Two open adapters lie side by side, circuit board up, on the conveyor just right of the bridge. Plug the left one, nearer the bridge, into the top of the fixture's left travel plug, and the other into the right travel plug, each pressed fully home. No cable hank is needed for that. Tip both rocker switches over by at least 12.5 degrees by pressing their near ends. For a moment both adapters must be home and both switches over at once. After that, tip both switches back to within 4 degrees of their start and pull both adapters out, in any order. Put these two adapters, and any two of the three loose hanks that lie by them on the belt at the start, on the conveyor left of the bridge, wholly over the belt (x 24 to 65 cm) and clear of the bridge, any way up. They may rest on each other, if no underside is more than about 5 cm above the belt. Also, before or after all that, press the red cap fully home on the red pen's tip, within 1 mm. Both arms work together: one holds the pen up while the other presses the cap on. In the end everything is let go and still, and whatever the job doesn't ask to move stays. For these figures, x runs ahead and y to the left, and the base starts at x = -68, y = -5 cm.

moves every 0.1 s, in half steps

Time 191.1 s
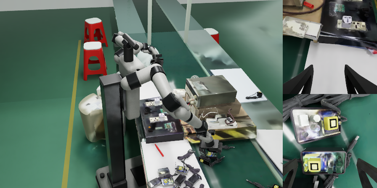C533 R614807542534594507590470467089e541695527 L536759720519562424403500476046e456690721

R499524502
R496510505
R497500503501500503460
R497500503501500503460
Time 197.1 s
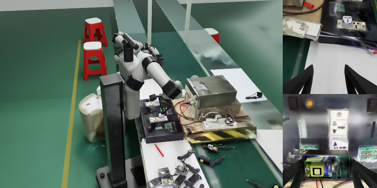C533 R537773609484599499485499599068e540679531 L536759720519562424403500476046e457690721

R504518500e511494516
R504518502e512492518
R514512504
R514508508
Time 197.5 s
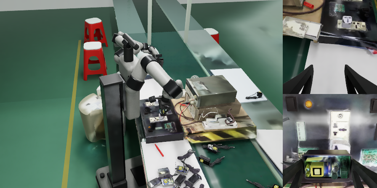C533 R537776609483599499485499599069e542678533 L536759720519562424403500476046e457690721

R508508501
R506506501
R504504502e505492509
R504502500e505492509
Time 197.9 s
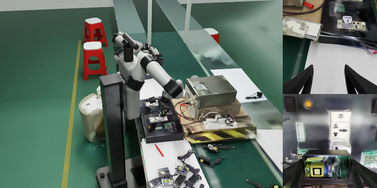C533 R536777609483599499485499599069e542679534 L536759720519562424403500476046e457690721

R509498504
R511496505
hold
hold
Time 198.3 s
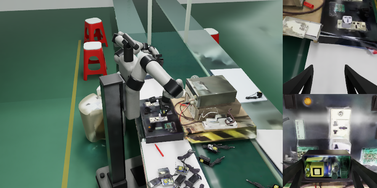C533 R537777609484599499485499599069e542678534 L536759720519562424403500476046e457690721

hold
hold
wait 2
R498506499
R498510499
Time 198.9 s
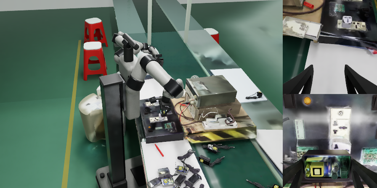C533 R538778609484599499485498599069e543678535 L536759720519562424403500476046e457690721

R496514498
R498516499
R498514499e510496513
R500510500e509492515
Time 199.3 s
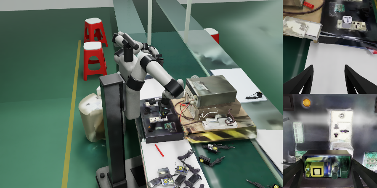C533 R537781609484599499485499599069e544679536 L536759720519562424403500476046e457690721

R505504502
R504504502
R500506500
R500506500
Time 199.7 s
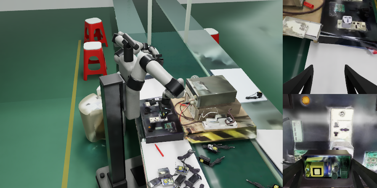C533 R537781609484599499485499599069e545679537 L536759720519562424403500476046e457690721

R500506500
R500508500
R501510498e508494512
R500508500e507494514
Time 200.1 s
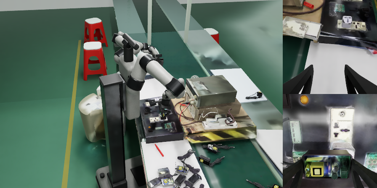C533 R537783609484599499485498599069e545679538 L536759720519562424403500476046e457690721

R500504500
R502506501
R502508501
R500510500
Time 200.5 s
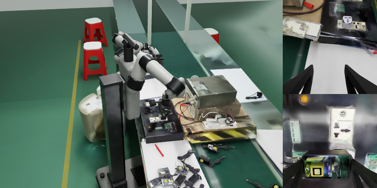C533 R537784609484599499485499599068e546679539 L536759720519562423403500476046e457690721

R501510498
R501510498
R500510500
R500512500
R500500500
hold
R500500500
hold
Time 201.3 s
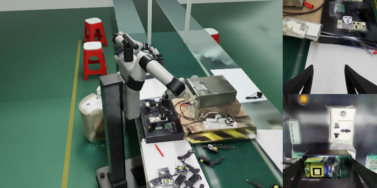C533 R537785609484599499485499599069e546679539 L537759720519562423403500476046e457690721

R500500500500500500516
R500500500500500500516
R500500500500500500515
hold
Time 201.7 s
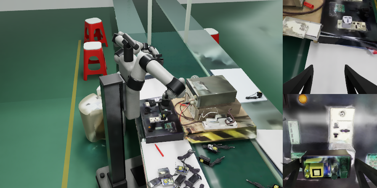C533 R537785610484599499485498599082e546679539 L536759720519562423403500476046e457690721

hold
hold
hold
R502458495
R506418492500504500500
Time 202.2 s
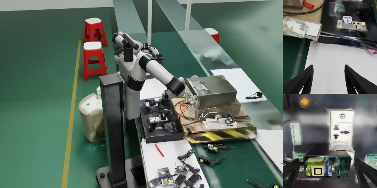C533 R536781609483599499485498599083e544677538 L536759720519562424403500476046e457690721

R529430473499520497500
R548468456498536495500
R547494442497542497500
R547496442499544497500
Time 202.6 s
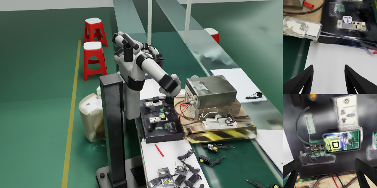C533 R543774603485599501502499600083e535670532 L536759720519562424403500476046e457690721

R549496443499542497500
R549494443499542497500
R550494446499542497500
R554494447500544496500
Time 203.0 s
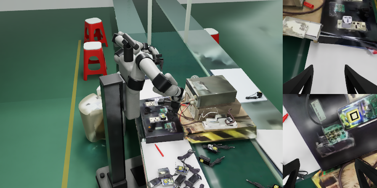C533 R552774590487599504534501594083e527666528 L536759720519562424403500476046e457690721

R557496449500542496500
R557498451500542496500
R560500454500542496500
R554504456499542497500
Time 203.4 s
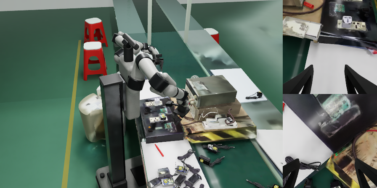C533 R564774581491599506559500581083e524665527 L536759720519562424403500476046e457690721

R558506458499542502500
R559506460501540507500
R562510464500540509500
R559512469501538512500
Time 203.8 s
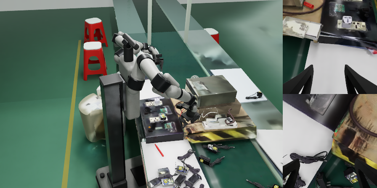C533 R575775573490599509578502563083e526666527 L536759720519562424403500476046e457690721

R558516473501536513500
R561518475501538513500
R562520479501538512500
R562520479501538512500
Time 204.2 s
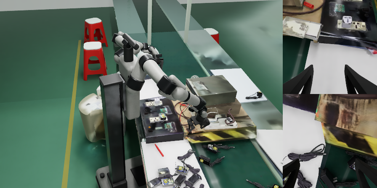C533 R589779566485598513592510537083e535671530 L536759720519562424403500476046e457690721

R562520479501538513500
R563520482501538513500
R562522484503536512505
R560522483503536512505
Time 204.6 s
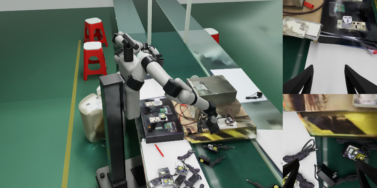C533 R603782561481597518598517512086e543678533 L536759720519562424403500476046e457690721

R561522481501538513500
R562522484501538513500
R563522486503538512500
R558524486503536512500
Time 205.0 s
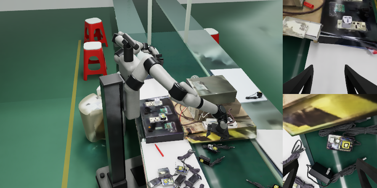C533 R616786555480595524596524485087e551686539 L536759720519562424403500476046e457690721

R532518497503522508500
R517528505503514508500
R516536503501514507500
R512532499500512504500
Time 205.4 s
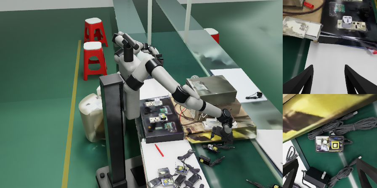C533 R621791554479594527592528473087e555693544 L536759720519562424403500476046e457690721

R496528505
R495524507
R498522505
R498520504
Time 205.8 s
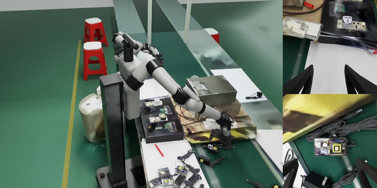C533 R619796554478593528591530472087e556697545 L536759720519562424403500476046e457690721

R500514504
R501512503
R501512503
R501514503
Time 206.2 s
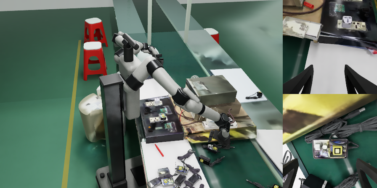C533 R618799554478593528591530472087e556698545 L536759720519562424403500476046e457690721

R502510505
R503504503
R505500504
R505498502
R505498502
R505498502
R505498502
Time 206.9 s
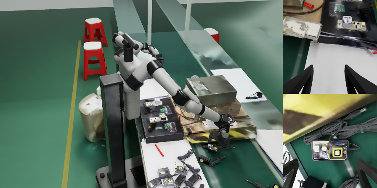C533 R618800554478594528591530472087e556699545 L536759720519562424403500476046e457690721

R504500502
hold
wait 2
R497516501492496499500
R493530501483492499500
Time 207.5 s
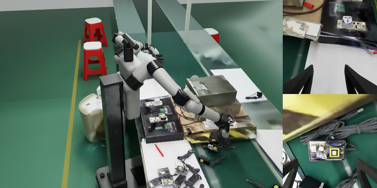C533 R619801554479595524592527473087e556700546 L536759720519562424403500476046e457690721

R487538505487494501500
R487536510
R488536503
R487536499
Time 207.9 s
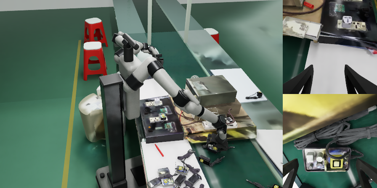C533 R617808555478596519593526473087e557703548 L536759720519562424403500476046e457690721

R491522500
R497506503
R497502503502500501460
R497502503502500501460
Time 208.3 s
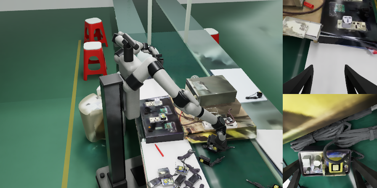C533 R617810555479596519593526473072e557704548 L536759720519562424403500476046e457690721

R495502502501500503460
R496502500499500502460
R497502501499500502460
R497502501500500500460
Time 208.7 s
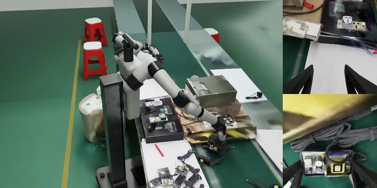C533 R617810555479596520593526473069e557704548 L536759720519562424403500476046e457690721

R497492501
R497480501
R499444502
R504412495
